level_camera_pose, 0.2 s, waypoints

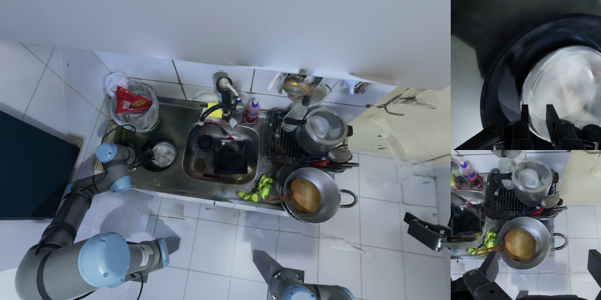R 437 508 1, 5 87 49, 99 1 -12, 88. L -382 1113 291, 24 96 16, 79 -29 55, 20. Camera 1312, 0 96 29, 100 0 0
R609627250505587549599501488088 L405778323524596516579471555020

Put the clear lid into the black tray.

L409766323518598512578478558020
